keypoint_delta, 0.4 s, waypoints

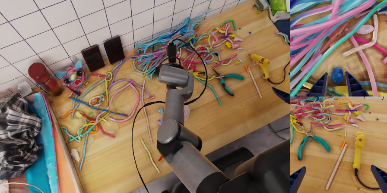R 574 929 361, -53 57 63, 78 3 63, 102. L 109 1055 487, -2 84 55, 100 0 5, 27. Camera 1073, 0 95 31, 100 0 0

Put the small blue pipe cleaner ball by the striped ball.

L500507506474500499528500502
